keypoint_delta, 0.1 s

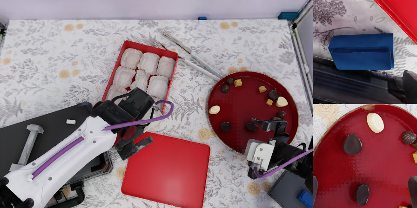R 259 621 133, -64 57 52, 20 -53 83, 88. L -110 703 149, -1 99 16, 53 14 -84, 83. Camera 755, 1 94 34, 100 -1 0

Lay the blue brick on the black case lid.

R500500500 L499518500499498507506500494
